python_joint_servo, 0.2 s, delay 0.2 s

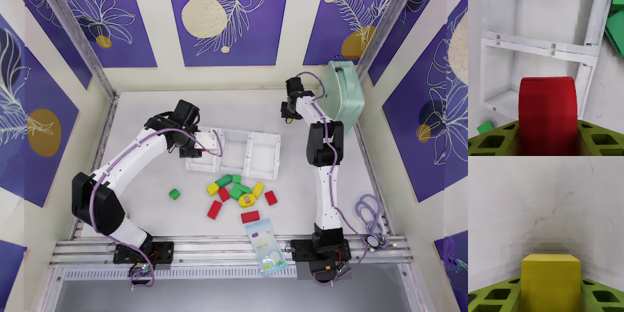R joints 6 143 121 -42 8 13, 587 -272 23, 44 -9 -89, -17 -99 2, 30. L joints -29 90 80 -55 3 62, 324 114 176, 34 -25 -91, -94 -3 -34, 31. Camera -164 -11 946, 50 0 -86, -1 -100 -1
right.servo_j([0.106, 2.490, 2.120, -0.741, 0.141, 0.233])
right.gripper.move(0.030)
left.servo_j([-0.512, 1.567, 1.393, -0.957, 0.059, 1.077])
left.gripper.move(0.031)

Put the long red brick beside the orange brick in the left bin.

right.servo_j([0.226, 2.090, 1.938, -1.018, 0.200, -0.283])
right.gripper.move(0.018)
left.servo_j([-0.465, 1.747, 1.269, -0.439, -0.010, 1.280])
left.gripper.move(0.018)
